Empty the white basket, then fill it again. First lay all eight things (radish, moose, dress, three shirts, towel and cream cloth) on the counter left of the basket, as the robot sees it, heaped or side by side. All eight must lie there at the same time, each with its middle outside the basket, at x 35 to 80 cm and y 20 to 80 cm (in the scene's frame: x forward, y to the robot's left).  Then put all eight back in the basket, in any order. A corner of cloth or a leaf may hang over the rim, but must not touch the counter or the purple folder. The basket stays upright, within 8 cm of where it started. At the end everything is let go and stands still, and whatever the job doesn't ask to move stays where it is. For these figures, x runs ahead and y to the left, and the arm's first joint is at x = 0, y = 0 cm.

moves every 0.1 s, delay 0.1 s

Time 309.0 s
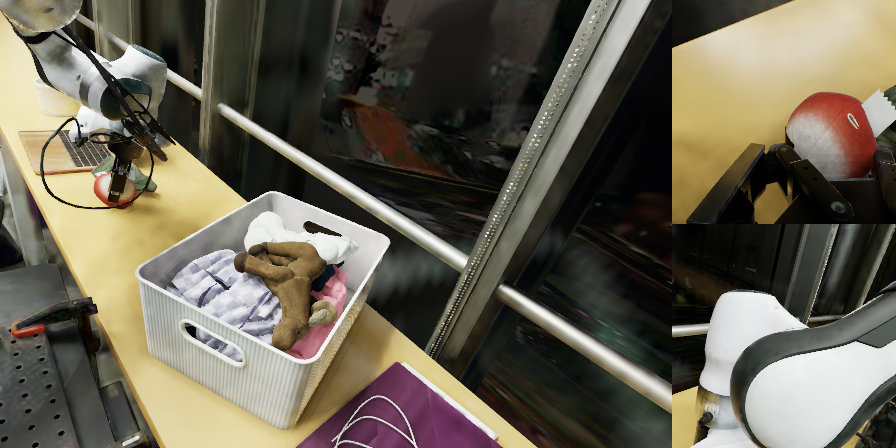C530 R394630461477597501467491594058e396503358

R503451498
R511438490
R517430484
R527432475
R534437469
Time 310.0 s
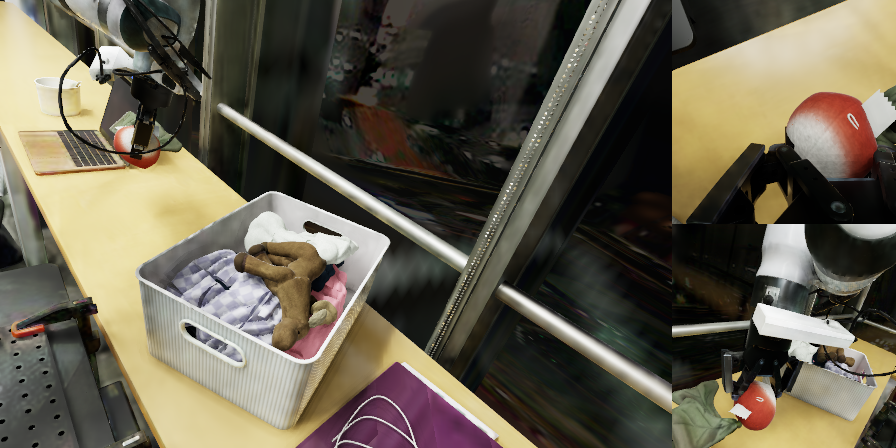C530 R416591447477597502468491594058e399480340

R537447467
R531454473
R525462478
R513476487
R504487494
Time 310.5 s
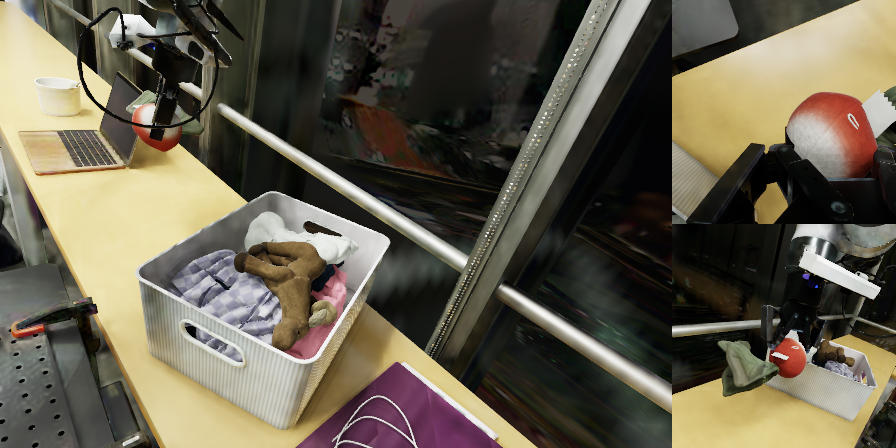C530 R429575436477597502468490594058e400473331

R498495499
R497497502
R498497503
R498496504
R498496504
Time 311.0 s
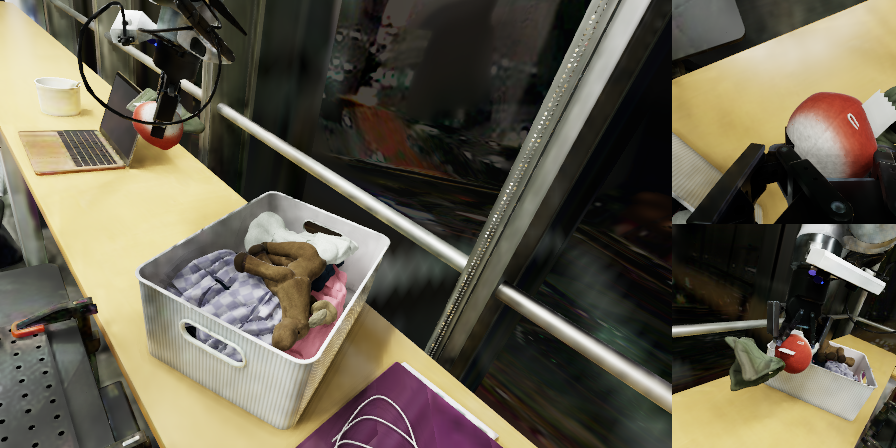C530 R429575435476597501468491594058e400472329

R499496504
R500496504
R501497504
R501499503
R501501502
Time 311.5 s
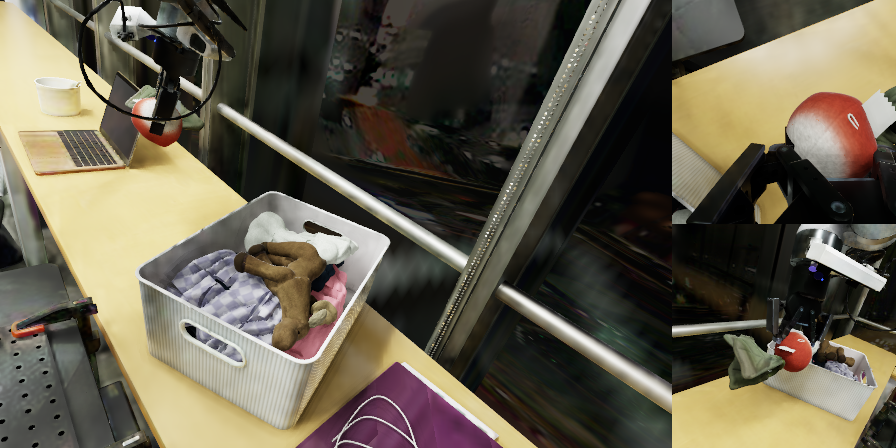C530 R428573436476597501467491594058e400472329

R501502501
R501503501
R501503501
R508502492501498499490
R515502482502496498490
R523501470504494496490
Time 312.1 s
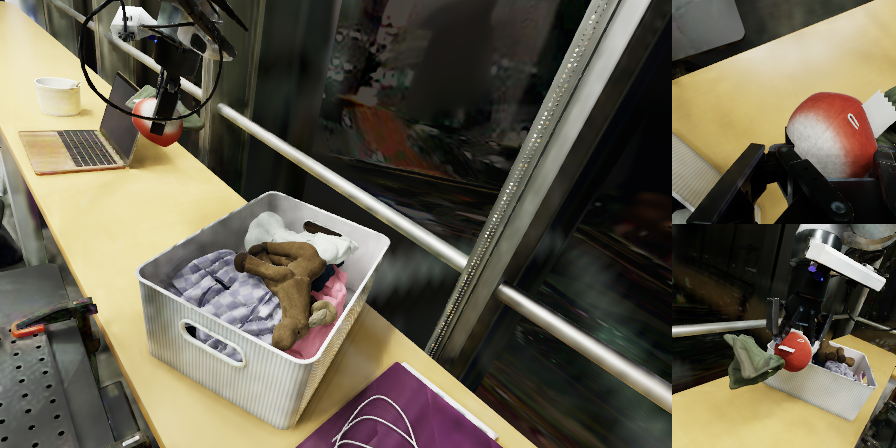C530 R429574435476597501466490594058e400472329

R528501460505492495490
R529499453506491494490
R520497461505493494490
R519496460505493494490
R519497458505492493490
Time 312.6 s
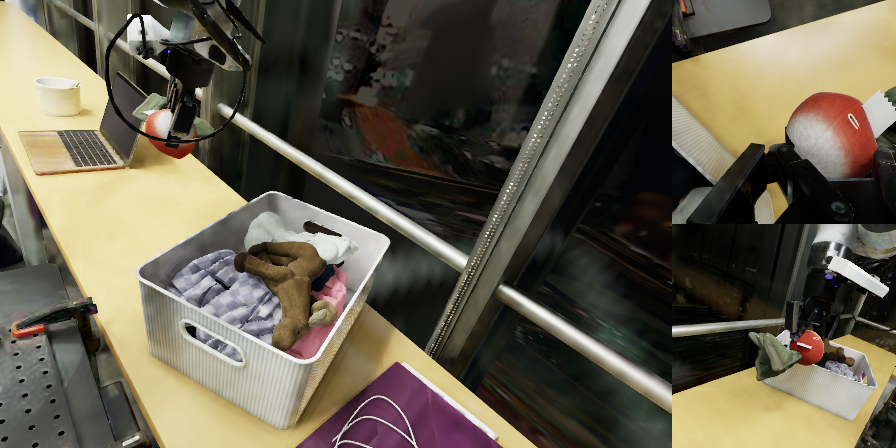C530 R439574425478597504458487590058e400468323

R523498454506491493490
R519499461505493494490
R520499459505493493490
R521498458506492493490
R524498454507491493490
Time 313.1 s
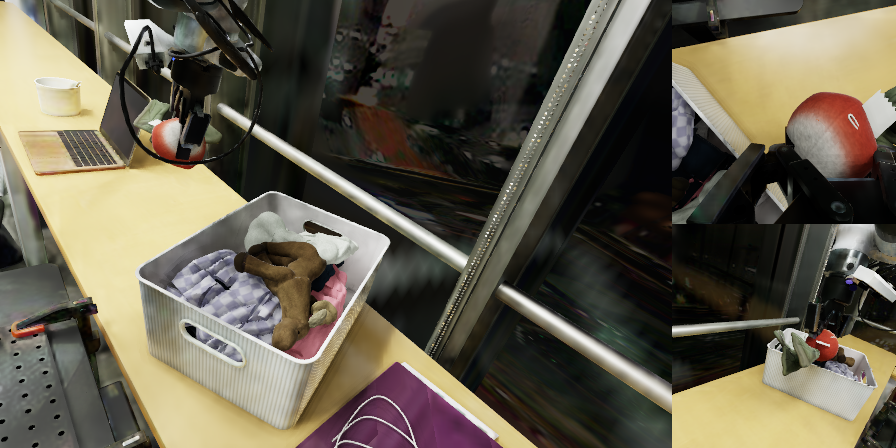C530 R447575413482598507450485585058e398464315

R518498461505493494490
R519498460506493494490
R519498460506492494490
R522498456507491493490
R516498464506493495490
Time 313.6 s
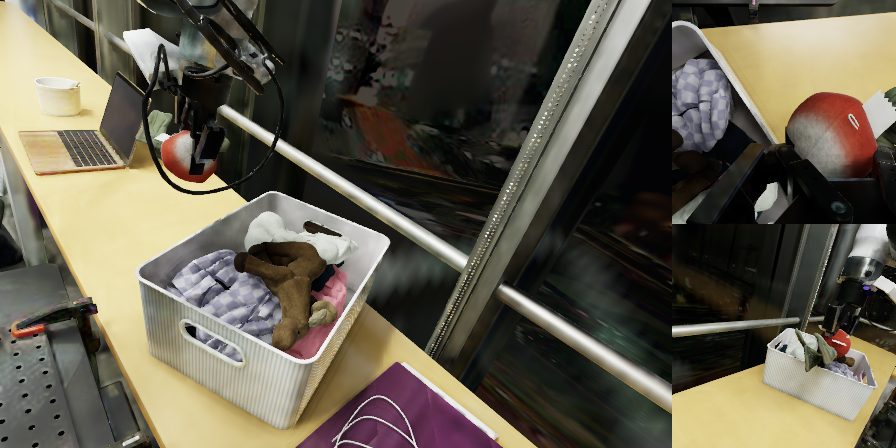C530 R456575400486599510441484579058e396462309

R517497463506493495490
R518497462507493494490
R521497458507492494490
R515498465506494495490
R516497463506493494490
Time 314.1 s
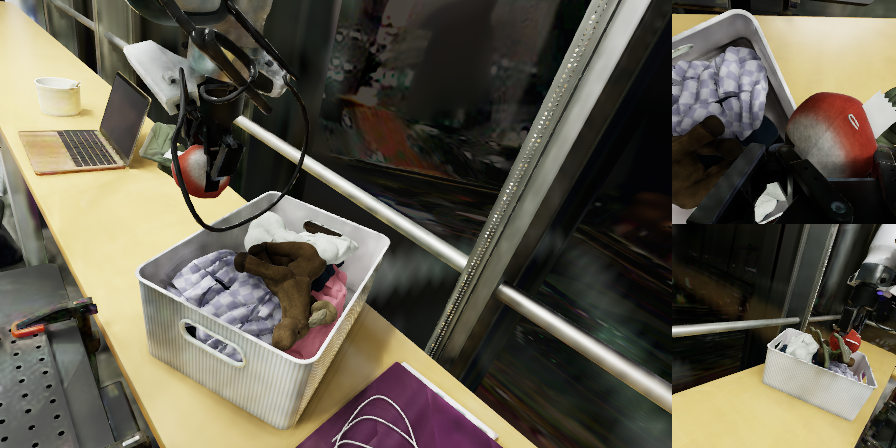C530 R465575388489598514434482573058e394460303

R518498462507492494490
R521498458507491493490
R516498465506493494490
R516501465506493494490
R517504465507492494490
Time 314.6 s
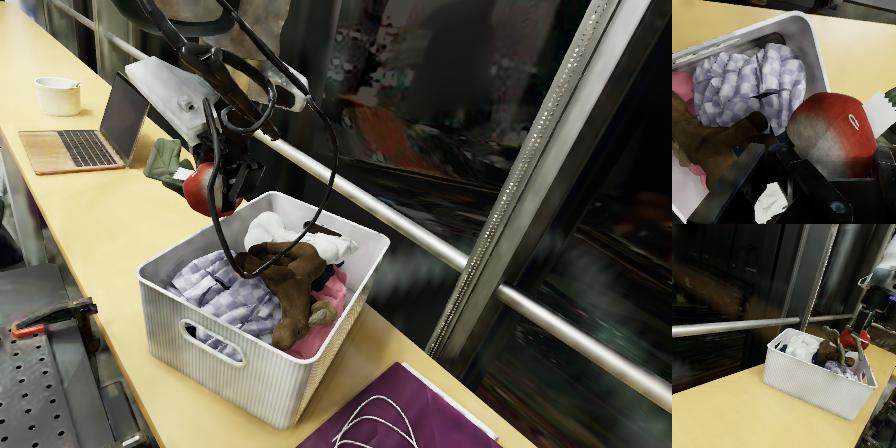C530 R473575376492598518427482566058e393459299

R520507461508490493490
R515505467506492494490
R514512468506493494490
R514517470506493494490
R515524468506492493490
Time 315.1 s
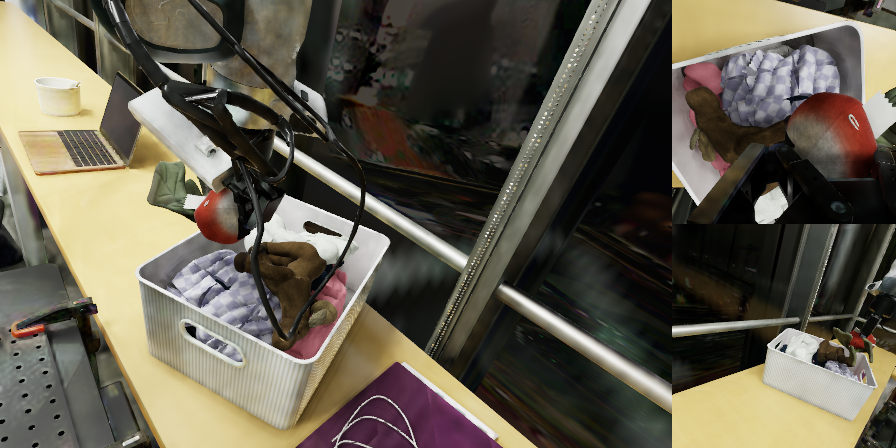C530 R480578366494597524420481557058e394459297

R512520474505494494490
R510528478503496495490
R509536483502498496490
R508542485501498497490
R507544487500499497490
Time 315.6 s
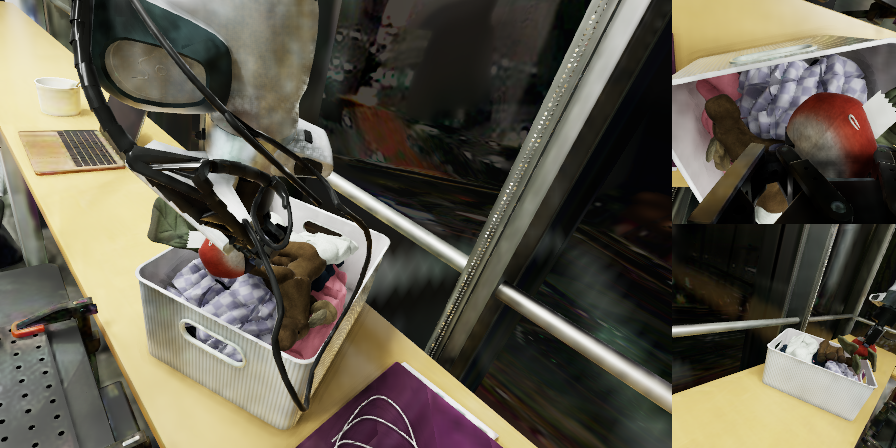C530 R484588359495596528417480553058e398460298

R506542488499499497490
R505534491500499497490
R503527493500499497490
R503521495500499496490
R503518496500500496490
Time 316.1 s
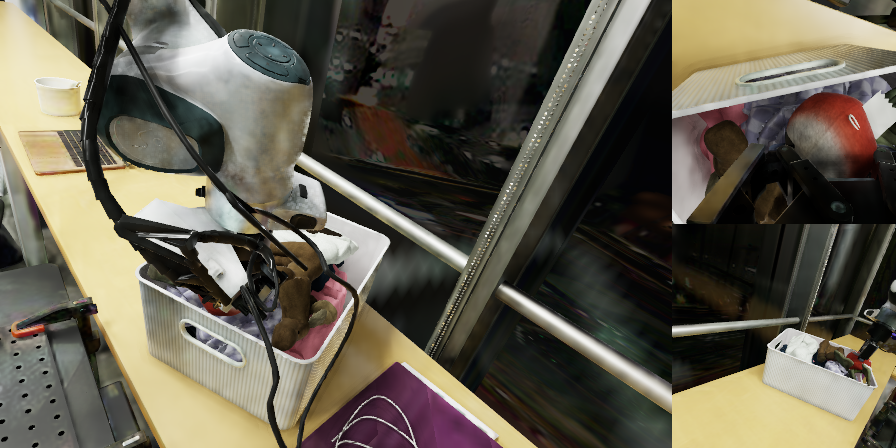C530 R484601357495596528417480553058e405463304

R503512497500500496523
R502507496500499496523
R502504496500499497523
R503502496500499497516
R503501496500500497507
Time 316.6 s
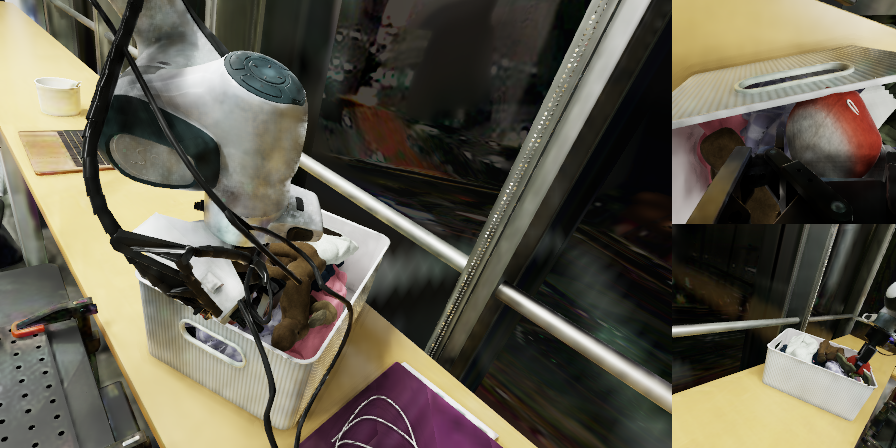C530 R484604357495596527417481553081e407464305

R503501496500500497500
R502501496
R500501496
R498501496
R498500497
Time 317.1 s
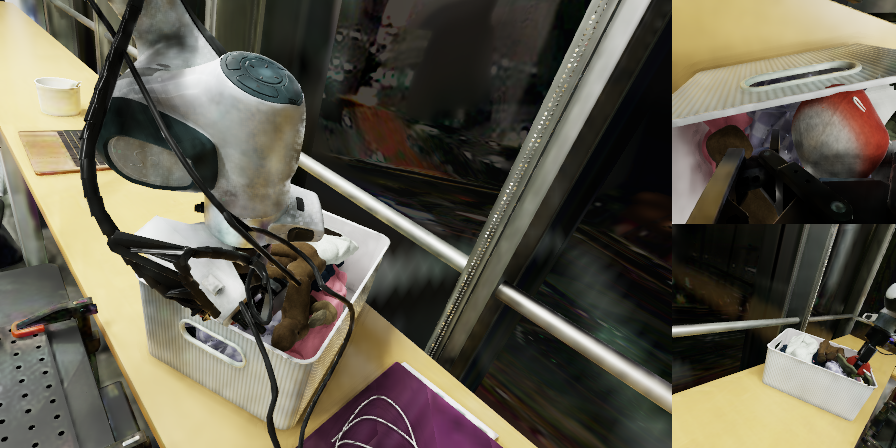C530 R485605357497596527417483552081e407464305

R498500498
R499499499
R500485496
R500473493
R501451486
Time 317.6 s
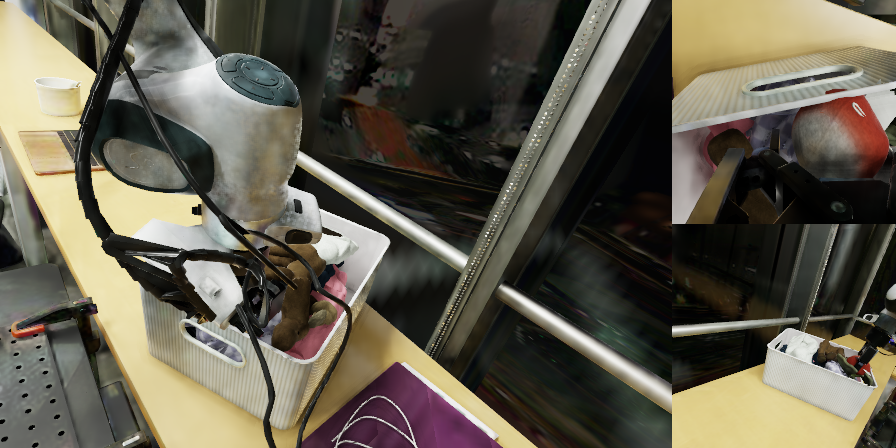C530 R486604356498596528417483553081e405463303

R500433479
R505423470495500501500
R508420465489501500500
R510432467487502500500
R511445472487502501500
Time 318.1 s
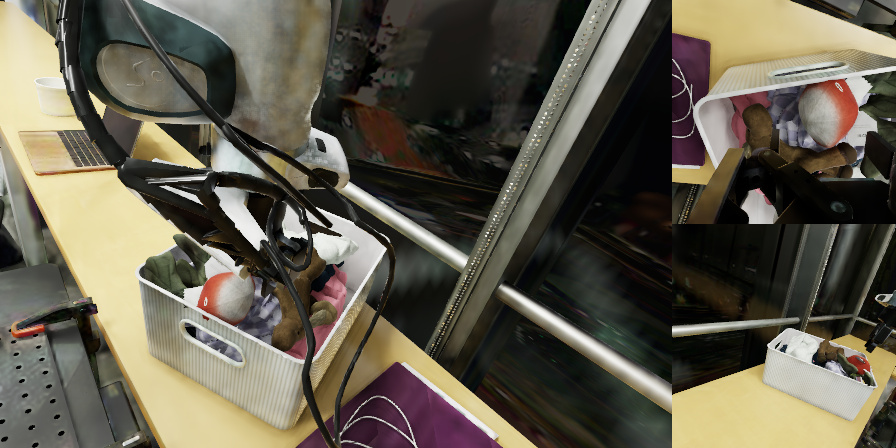C530 R490580347500597522415488551081e395459294

R507467481490502502500
R505485487493502502500
R503496491495503502500
R502500492495503502500
R502500492495502502500
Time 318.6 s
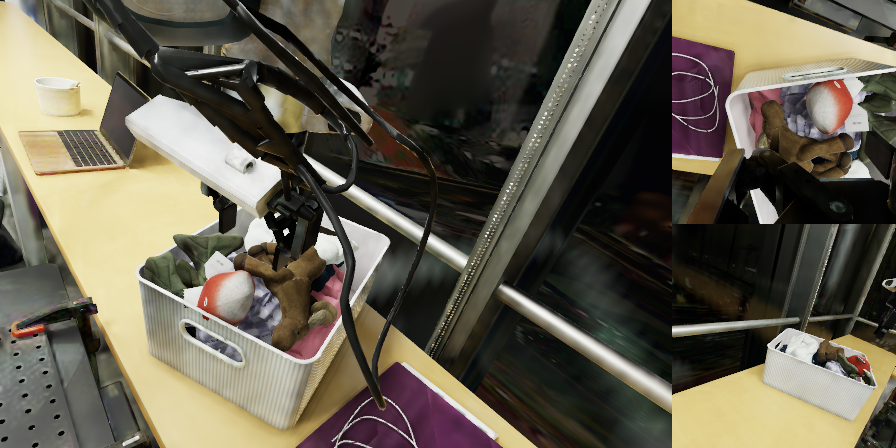C530 R491571344501598518415491552081e390457290

R502500493495502502500
R503499495497502502500
R503499498
R503499501
R501500502
